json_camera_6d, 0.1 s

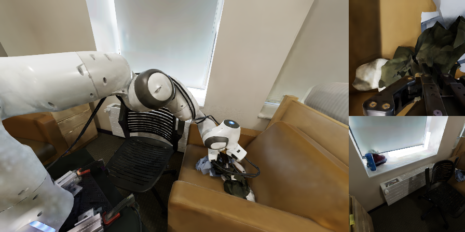R 312 316 720, 14 82 55, 18 -57 80, 9. Camera 458, 7 -87 -48
{"arm": {"position": [0.312, 0.316, 0.720], "rotation": [-0.975, 0.012, 0.222, 0.175, -0.570, 0.803], "gripper": 0.009}}

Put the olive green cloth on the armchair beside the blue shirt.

{"arm": {"position": [0.325, 0.346, 0.724], "rotation": [-0.965, 0.004, 0.261, 0.209, -0.587, 0.782], "gripper": 0.000}}
